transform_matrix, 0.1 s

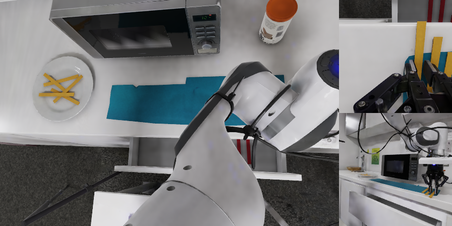R 435 -372 18, -1 0 -100, -1 100 0, 19. Camera 293 -198 714, 20 21 -96, 5 -98 -20
matrix: -1.000 -0.008 -0.005 0.435 -0.008 1.000 0.000 -0.372 0.005 0.000 -1.000 0.018; gripper: 0.019

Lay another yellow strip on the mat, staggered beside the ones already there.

matrix: -1.000 -0.009 -0.006 0.435 -0.009 1.000 0.000 -0.370 0.006 0.000 -1.000 0.021; gripper: 0.024
